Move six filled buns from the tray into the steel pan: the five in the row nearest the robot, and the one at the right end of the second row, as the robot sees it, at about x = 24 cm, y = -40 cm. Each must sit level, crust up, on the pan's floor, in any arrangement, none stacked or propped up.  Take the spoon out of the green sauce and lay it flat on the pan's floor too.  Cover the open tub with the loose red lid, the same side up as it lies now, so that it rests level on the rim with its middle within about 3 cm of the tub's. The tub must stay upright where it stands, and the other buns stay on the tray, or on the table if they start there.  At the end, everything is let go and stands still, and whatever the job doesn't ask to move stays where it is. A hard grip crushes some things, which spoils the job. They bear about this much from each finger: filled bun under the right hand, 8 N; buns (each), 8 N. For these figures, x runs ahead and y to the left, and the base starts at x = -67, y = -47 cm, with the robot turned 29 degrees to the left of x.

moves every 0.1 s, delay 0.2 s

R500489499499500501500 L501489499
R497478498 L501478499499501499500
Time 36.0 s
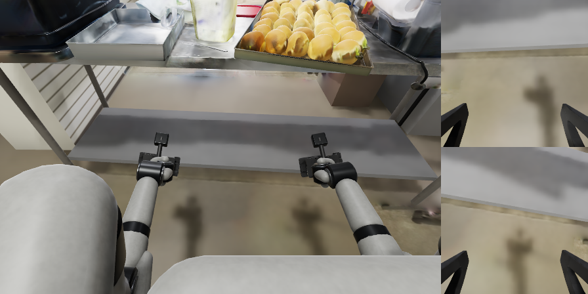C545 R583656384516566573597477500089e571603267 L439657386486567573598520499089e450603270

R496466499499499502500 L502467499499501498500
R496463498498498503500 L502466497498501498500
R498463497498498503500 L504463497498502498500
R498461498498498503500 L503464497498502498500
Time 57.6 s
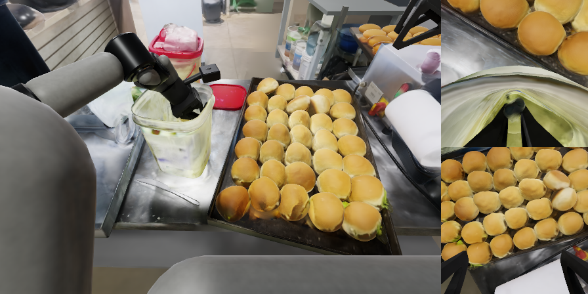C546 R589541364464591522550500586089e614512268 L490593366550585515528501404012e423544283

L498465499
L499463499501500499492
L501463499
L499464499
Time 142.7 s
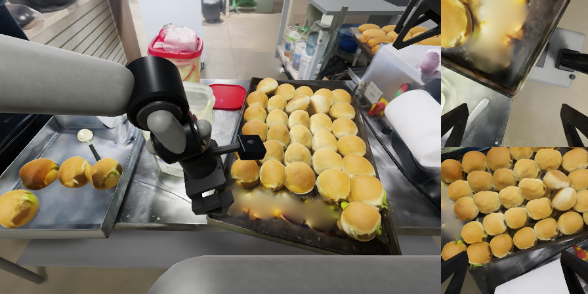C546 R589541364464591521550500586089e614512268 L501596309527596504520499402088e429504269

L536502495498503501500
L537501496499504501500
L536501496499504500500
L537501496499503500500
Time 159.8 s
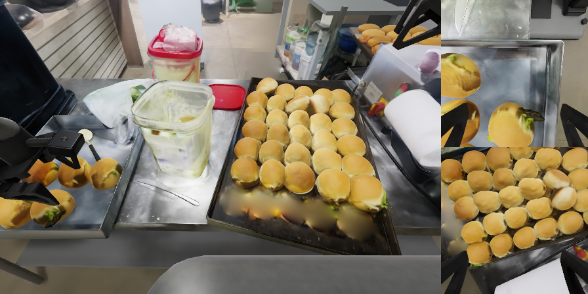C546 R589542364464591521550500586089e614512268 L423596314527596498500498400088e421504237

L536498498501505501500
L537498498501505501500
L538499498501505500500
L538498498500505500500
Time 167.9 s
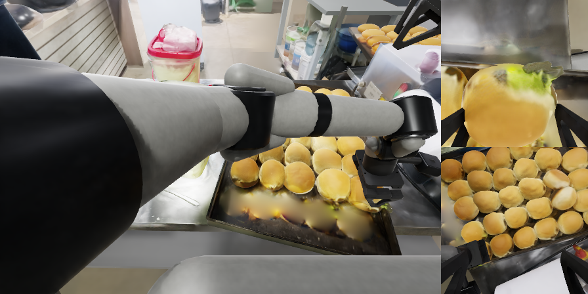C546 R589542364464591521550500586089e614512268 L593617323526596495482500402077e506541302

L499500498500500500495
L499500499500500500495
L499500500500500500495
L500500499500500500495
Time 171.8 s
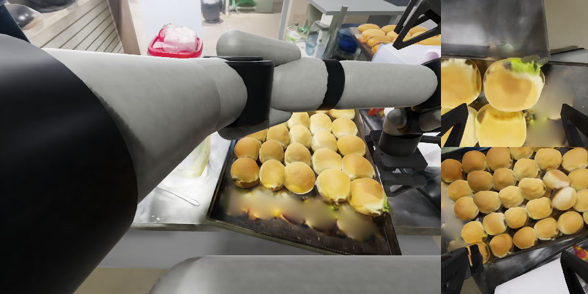C546 R589542364464591521550500586089e614512268 L593602321524597495480500402089e505534303

L502527498
L502523500500500499495
L502521499500500499495
L503512498500501499495
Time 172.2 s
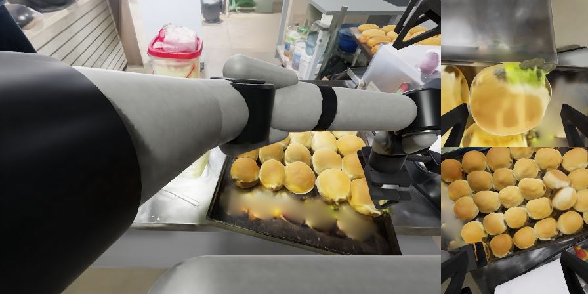C546 R589542364464591521550500586089e614512268 L593614321524597494479500402089e506540302

L503504498500501499495
L503500499500501499495
L502500499500501499495
L502500499500500500495
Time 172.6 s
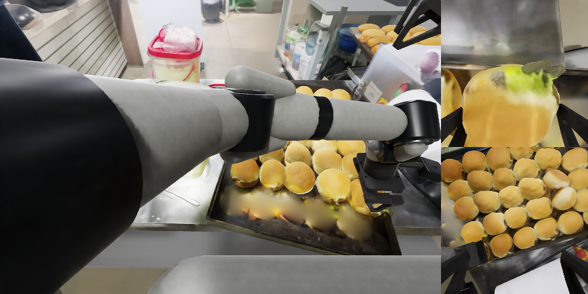C546 R589542364464591521550500586089e614512268 L593618321524597495479500402081e506542302

L502500499500500500495
L501500498500500500495
L500500499500501500495
L499500500500500500495
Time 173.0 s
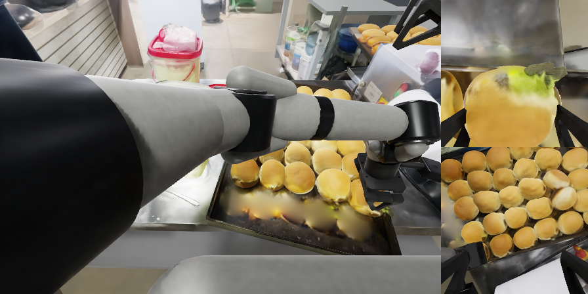C546 R589542364464591521550500586089e614512268 L593618321524597495479500402073e507542302

L500500500500500500495
L500500500500500500495
L500500500500500500495
L500499499500500500495
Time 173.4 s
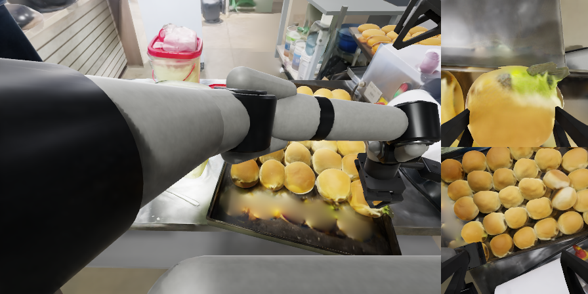C546 R589542364464591521550500586089e614512268 L593618321524597495479500402068e507542302

L500499499500500500495
L500491500500500500509
L500482500
L501472499
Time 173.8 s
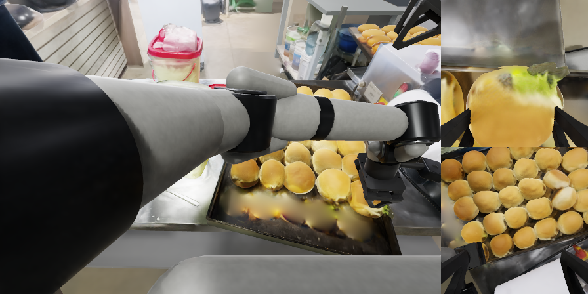C546 R589542364464591521550500586089e614512268 L593618321524597495479500402067e506542302

L501467500
L500468501
L499469502
L499469502
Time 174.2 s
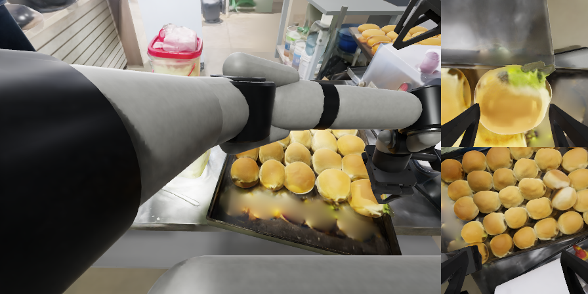C546 R589542364464591521550500586089e614512268 L594609320525597495478501402066e506538303

L500468501
L500479500
L499491501
L498497500
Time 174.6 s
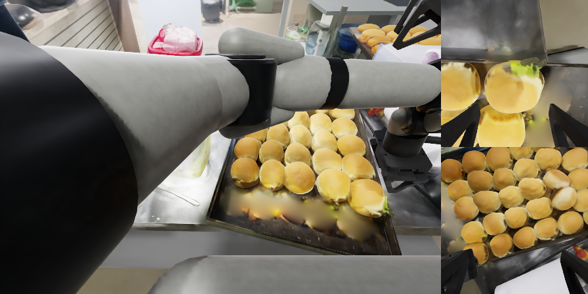C546 R589542364464591521550500586089e614512268 L594599320525597495478501402066e505532303

L499497500
L500497499
L500497499
L500497499
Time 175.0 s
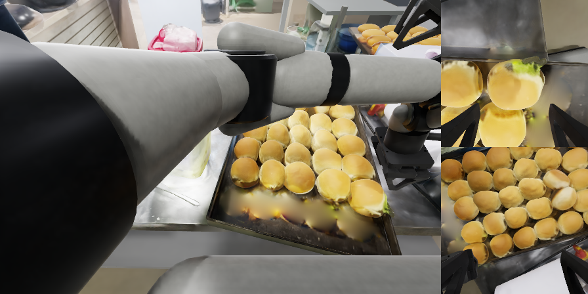C546 R589542364464591521550500586089e614512268 L593598321524597496479501402066e505531303

L500497500
hold
hold
hold
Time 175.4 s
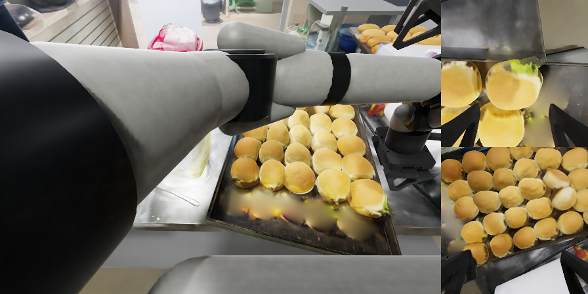C546 R589542364464591521550500586089e614512268 L593598320524597495479501402066e505531303

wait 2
L500500500500500500525
L500500500500500500525
L500500500500500500515
hold
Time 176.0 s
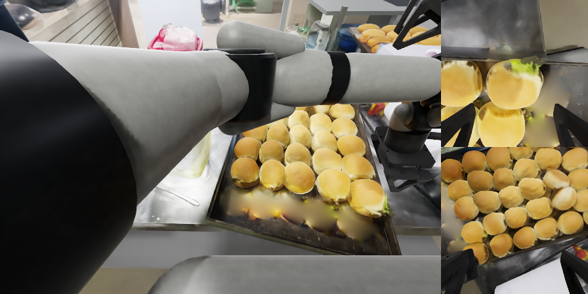C546 R589542364464591521550500586089e614512268 L593598320524597495479501402082e505531303

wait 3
L501511500
L501522500
L501529499
L501531500
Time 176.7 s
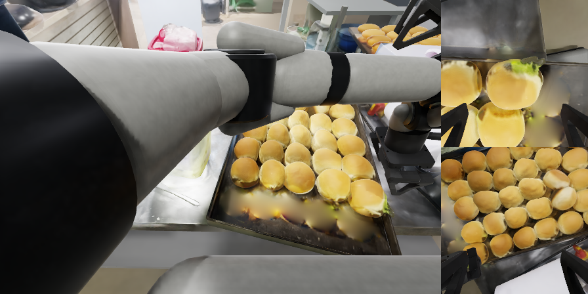C546 R589542364464591521550500586089e614512268 L593599320524597495479500402089e505532303

L503528500
L503524500
L502515499
L502512500
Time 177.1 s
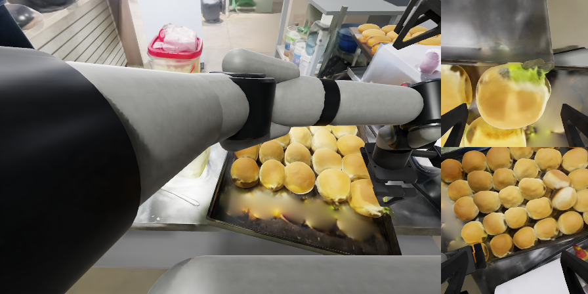C546 R589542364464591521550500586089e614512268 L593610320524597494479499402089e506538303

L502512500
L501513501
L501509500
L502508501501500499496
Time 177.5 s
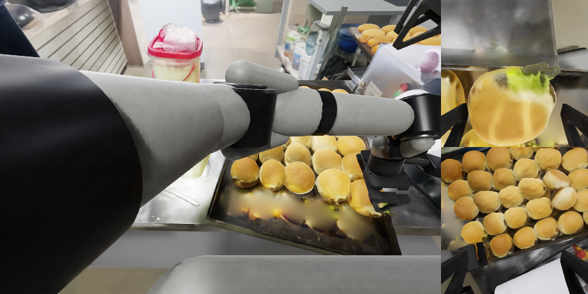C546 R589542364464591521550500586089e614512268 L593615320524597494479499402089e506541302

L502508500
L501509501
L501508501
L501507501
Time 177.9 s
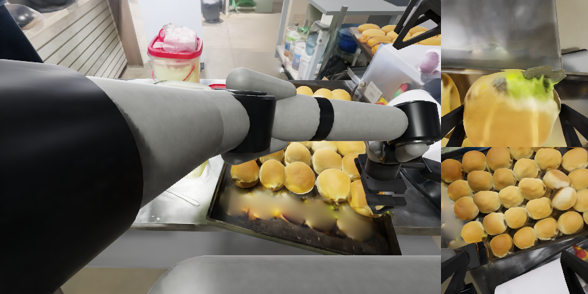C546 R589542364464591521550500586089e614512268 L594618320525597494480499402086e507543302

L501504500
L501502500
hold
hold
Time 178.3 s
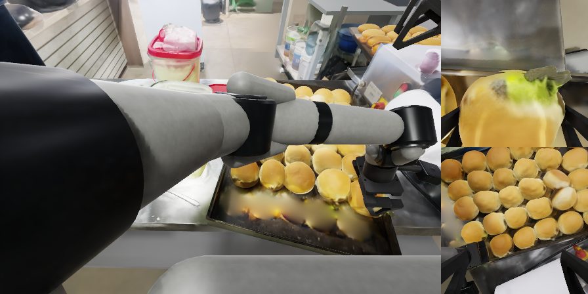C546 R589542364464591521550500586089e614512268 L593620320525597494480499402086e507544302

hold
hold
hold
hold
hold
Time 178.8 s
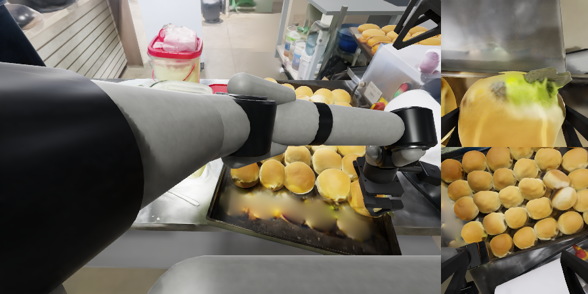C546 R589542364464591521550500586089e614512268 L594621320525597494479500402086e507544302

L500500500500500500495
L500500501500500500495
L500500500500500500495
L500500499500500500495
L500499499500501500495
L500499499500500500495
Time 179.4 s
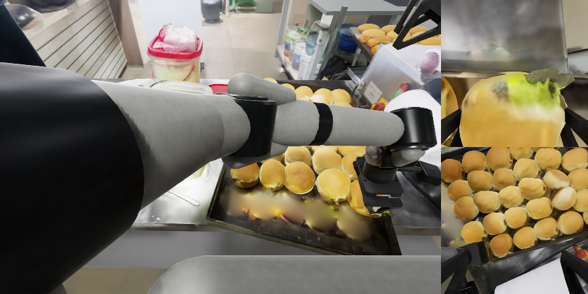C546 R589542364464591521550500586089e614512268 L594621320525597495479500402079e507544302

L499499500500500500495
L499499500500500500495
L499499500500500500495
L500499500500500500495
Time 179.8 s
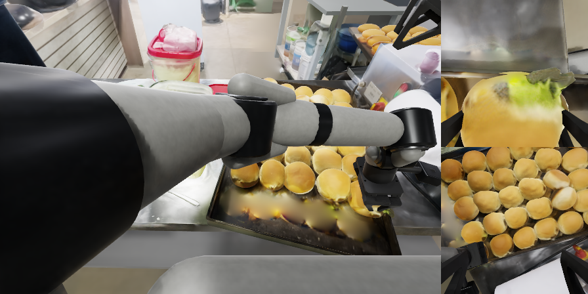C546 R589542364464591521550500586089e614512268 L594621320525597495479500402072e507544302

L500499500500500500495
L500493500500500500509
L501488500
L501481499
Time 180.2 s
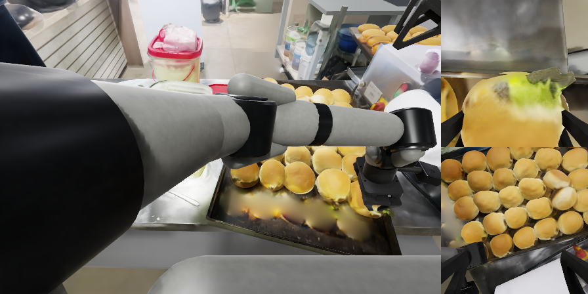C546 R589542364464591521550500586089e614512268 L594621320525597495479500402072e507544302

L501476500
L500469501
L499466501
L500463502
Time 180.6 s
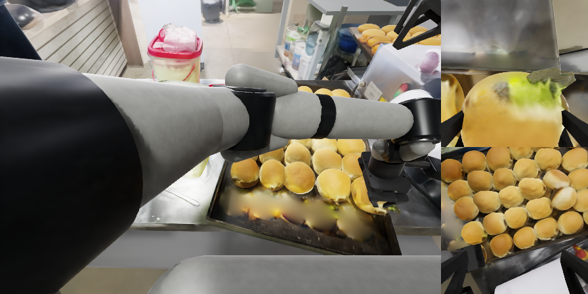C546 R589542364464591521550500586089e614512268 L594614320525597495479501402072e506541302

L500464501
L500477501
L499491501
L498499500
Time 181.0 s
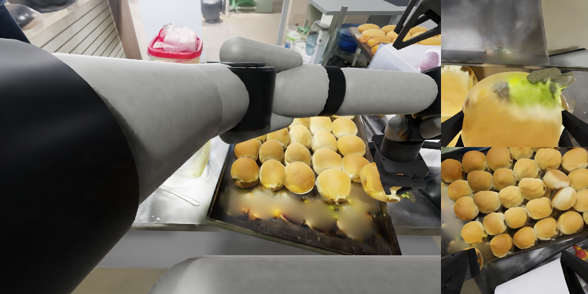C546 R589542364464591521550500586089e614512268 L594602320525597496479501402072e505534303

hold
L500499499
L500498499
hold
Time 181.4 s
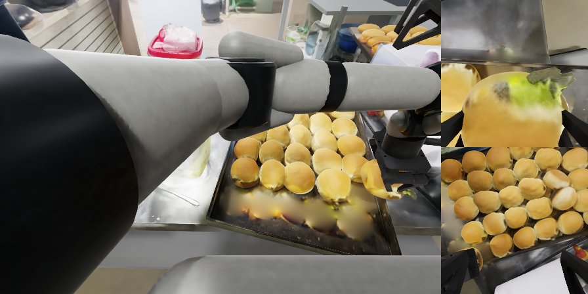C546 R589542364464591521550500586089e614512267 L594601320525597496479501402072e504533303

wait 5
L487499499
L473499498500499500500
L463500501500497501500
L461501505500496501500
L462501502
L463500500500498500500
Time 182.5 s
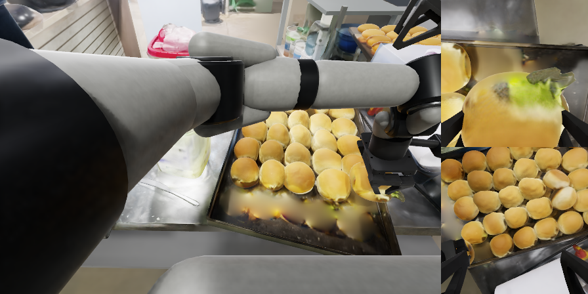C546 R589542364464591521550500586089e614512268 L584600318524597495480500402072e495535306

L462500501501497500500
L463501501501497500500e464494501
L463501500e464489499
L463500502501498500500
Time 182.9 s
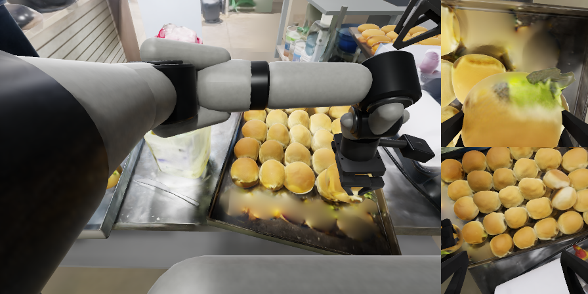C546 R589542364464591521550500586089e614512268 L570600317525597495482499402072e481536308

L462501501501498500500
L462502500500497500500
L462501500e465485490
L463501499501498500500e466481488
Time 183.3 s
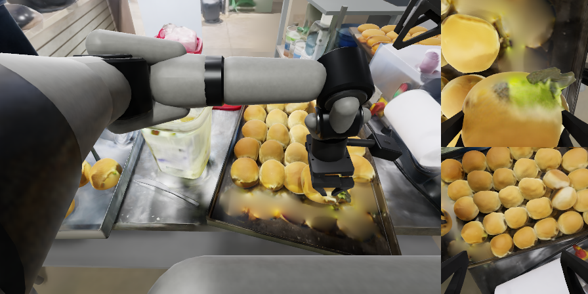C546 R589542364464591521550500586089e614512268 L556599317525597495485499401072e467534307

L461500500
L463499501501498500500
L462501499500497501500
L462501500
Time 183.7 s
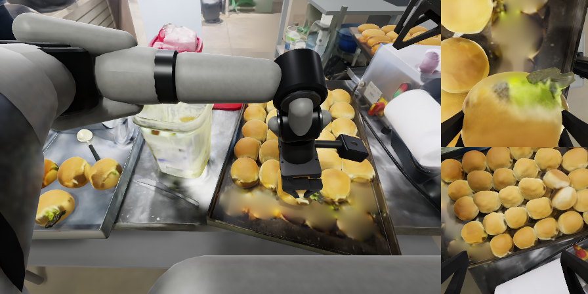C546 R589542364464591521550500586089e614512268 L541599316526597496488499401072e454529302

L463500500501498500500
L462499500
L461500500501498500500
L462500499
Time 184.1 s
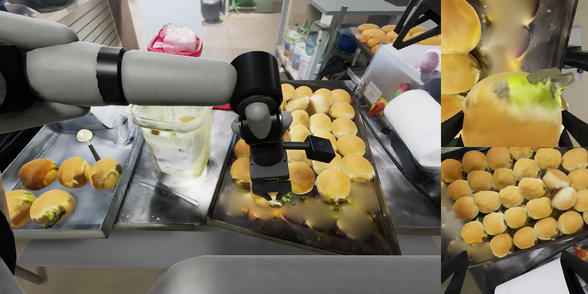C546 R589542364464591521550500586089e614512268 L527599315526597496491498400072e442524295

L462499500501498501500
L462499499501498501500
L462499499501498500500
L462499499501498500500e485478463
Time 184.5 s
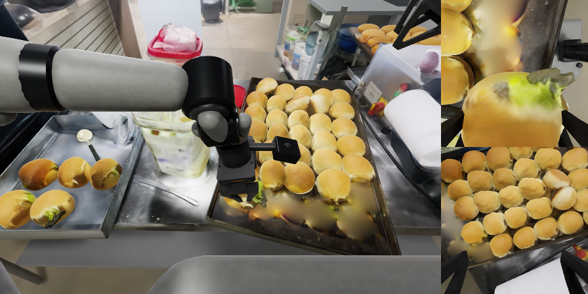C546 R589542364464591521550500586089e614512268 L513599314526597496493498400072e431518283

L462499500501497500500e488477462
L462498502
L460498504502498501500
L460499502501497501500
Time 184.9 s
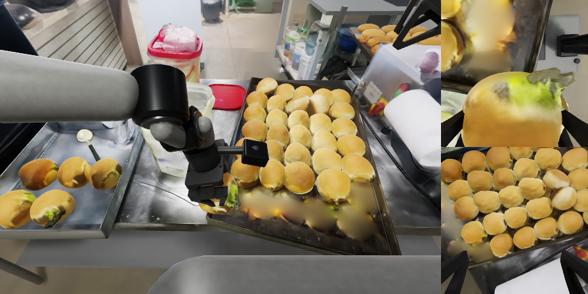C546 R589542364464591521550500586089e614512268 L500598312527596496495497400072e425511269

L461500501501497501500
L461500502
L461500502501498500500
L461500502501497500500
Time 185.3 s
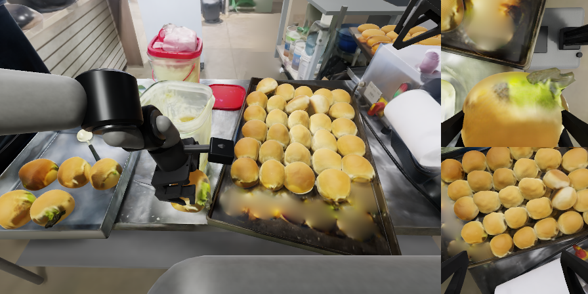C546 R589542364464591521550500586089e614512268 L485598312526596498498498400072e422507256

L460500502500497501500
L460500502
L461500503501498501500
L461501501
